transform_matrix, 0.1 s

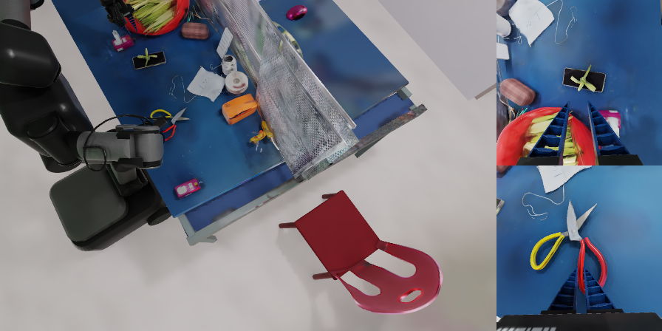R 269 -130 99, 45 30 -84, 20 -95 -23, 11. L 403 335 255, 10 -33 -94, -98 11 -14, 31. Camera 333 -798 1320, 15 24 -96, 84 -54 0
right matrix: 0.871 0.199 0.449 0.269 0.065 -0.953 0.296 -0.130 0.486 -0.229 -0.843 0.099; gripper: 0.011
left matrix: -0.152 -0.983 0.098 0.403 -0.938 0.113 -0.327 0.335 0.311 -0.142 -0.940 0.255; gripper: 0.031

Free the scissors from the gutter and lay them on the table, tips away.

right matrix: 0.873 0.198 0.447 0.267 0.064 -0.952 0.298 -0.130 0.484 -0.232 -0.844 0.098; gripper: 0.000
left matrix: -0.151 -0.984 0.098 0.403 -0.938 0.112 -0.328 0.335 0.311 -0.141 -0.940 0.255; gripper: 0.032
